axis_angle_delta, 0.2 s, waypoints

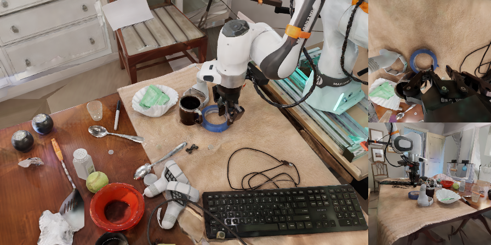R 401 -23 79, -1 0 -100, -7 100 0, 46. Camera 875 627 966, -29 -59 -75, -90 44 0

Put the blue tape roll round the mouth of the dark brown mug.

position: 0.9 -0.3 -0.1; rotation: -0.05 -0.57 0.82 0.9; gripper: 4.6
